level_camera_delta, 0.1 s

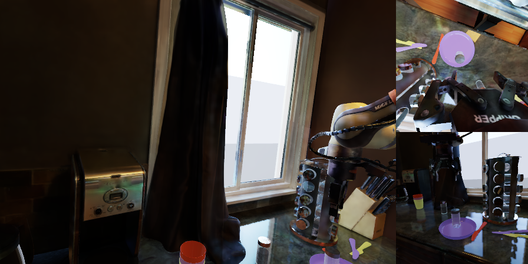R 467 285 641, -2 100 -2, -70 -3 -72, 88. Camera 525, 1 10 100, 100 -8 0

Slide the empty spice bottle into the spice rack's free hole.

R513522514502497498500
